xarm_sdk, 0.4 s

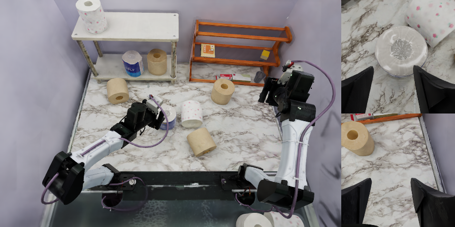R 288 -379 305, 79 -19 -58, -24 -97 0, 65. L 291 93 142, 70 -56 -44, -62 -78 0, 64. Camera -159 39 958, 49 -1 -87, -1 -100 0
right.set_servo_cartesian([288.4, -379.3, 304.6, -179.8, -54.3, -13.9])
right.set_gripper_position(611)
left.set_servo_cartesian([290.8, 93.4, 142.0, 179.9, -64.0, -38.5])
left.set_gripper_position(610)

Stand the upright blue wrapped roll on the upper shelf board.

right.set_servo_cartesian([288.1, -379.2, 304.3, -179.8, -54.2, -13.9])
right.set_gripper_position(609)
left.set_servo_cartesian([289.1, 51.6, 155.9, 180.4, -64.9, -47.2])
left.set_gripper_position(607)
